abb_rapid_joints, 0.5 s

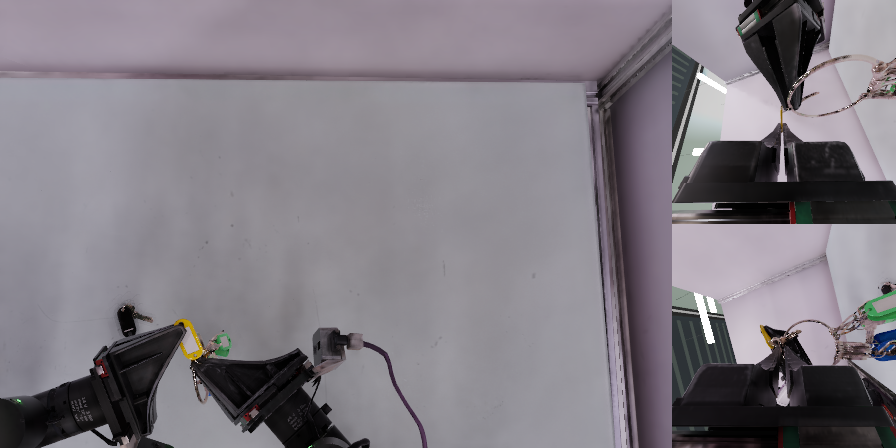R joints 39 83 36 46 -5 111, 313 4 252, 73 69 -1, -24 24 -94, 7. L joints -26 82 41 39 43 110, 342 35 279, 35 -94 0, 30 11 -95, 2. Camera 322 -140 1016, 20 0 -98, 2 -100 0
T_ROB_R: MoveAbsJ [38.6,82.9,35.6,46.4,-5.0,110.7], vmax, fine, tool0;
T_ROB_R: g_MoveTo 7.2;
T_ROB_L: MoveAbsJ [-26.3,81.6,41.2,39.3,43.0,109.5], vmax, fine, tool0;
T_ROB_L: g_MoveTo 1.6;

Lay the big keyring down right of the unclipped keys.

T_ROB_R: MoveAbsJ [38.3,83.0,35.5,45.4,-3.5,110.5], vmax, fine, tool0;
T_ROB_R: g_MoveTo 1.3;
T_ROB_L: MoveAbsJ [-25.9,80.9,41.3,39.2,43.5,109.5], vmax, fine, tool0;
T_ROB_L: g_MoveTo 0.0;
